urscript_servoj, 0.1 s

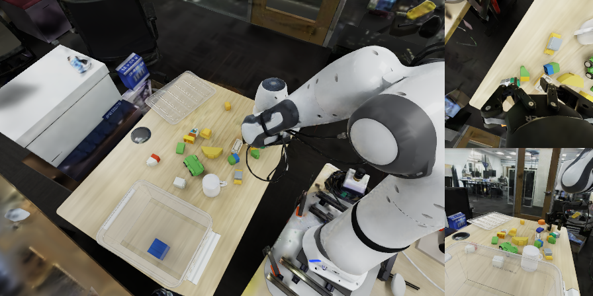R joints -16 5 -8 -149 7 155 16, 402 -181 92, 1 2 -100, 71 71 2, 64. Camera 203 311 939, 31 -40 -86, -79 -61 0
servoj([-0.2743, 0.0886, -0.1434, -2.6042, 0.1163, 2.7001, 0.2800])
rq_move(71)

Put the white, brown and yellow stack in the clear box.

servoj([-0.2821, 0.1138, -0.1473, -2.5770, 0.0864, 2.6945, 0.2924])
rq_move(70)
